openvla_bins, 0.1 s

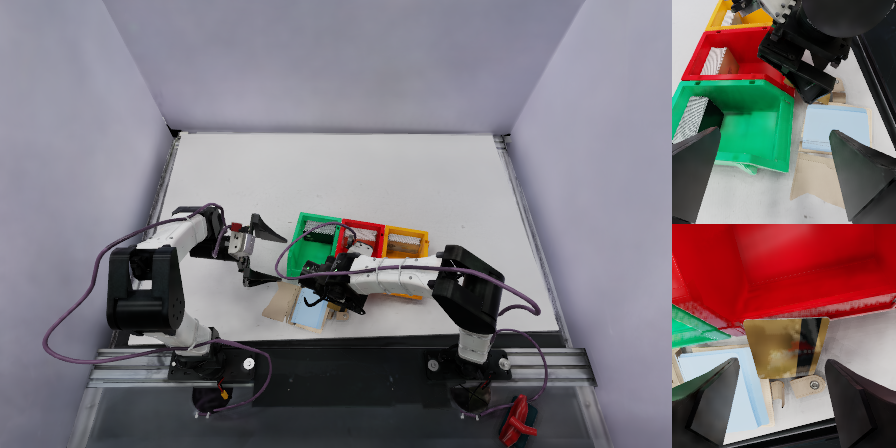R 12 184 960, 9 9 99, 92 37 -12, 69. L -135 83 885, 98 12 12, -7 92 -38, 90. Camera 957, 1 -52 -86

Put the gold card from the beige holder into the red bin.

128 128 127 128 128 128 196 128 128 128 128 128 128 250
